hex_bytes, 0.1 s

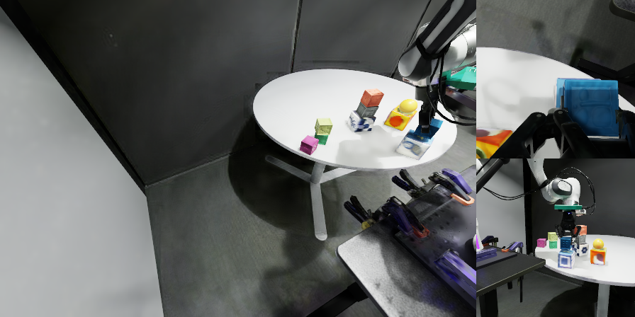R 668 471 578, 30 91 -29, -70 0 -71, 49. Camera 598, -5 71 70, 100 7 0

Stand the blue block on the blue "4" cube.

7CD7D983D800800800E6F
